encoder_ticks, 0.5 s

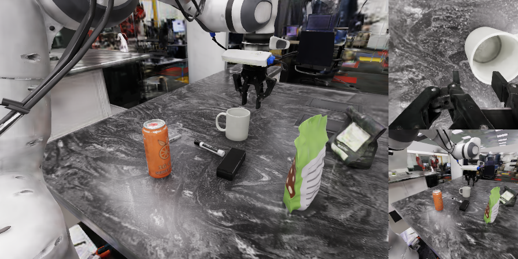R joints -3 16 -2 -91 2 108 -7, 651 -43 134, 0 0 -100, 0 100 0, 45. Camera 15 -350 397, 66 59 -47, 65 -76 -3
2018,2232,2030,1017,2066,3276,1973,45

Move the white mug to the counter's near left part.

2017,2210,2030,925,2066,3345,1970,46
